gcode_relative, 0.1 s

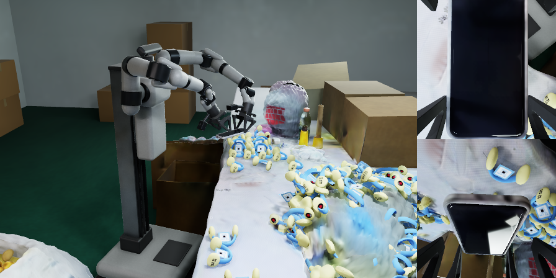R 346 74 238, 42 30 -85, -77 61 -17, 89. L 410 142 220, -16 -38 -91, -77 63 -13, 79. Camera 881 -1586 820, -33 88 -34, 94 35 0

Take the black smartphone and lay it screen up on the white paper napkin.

T1 G91 G1 X-3.9 Y-3.0 Z9.1 A0.1 B-0.4 C-0.2 S49.2
T2 G91 G1 X-0.7 Y-1.6 Z0.0 A-0.1 B0.4 C-0.5 S38.1
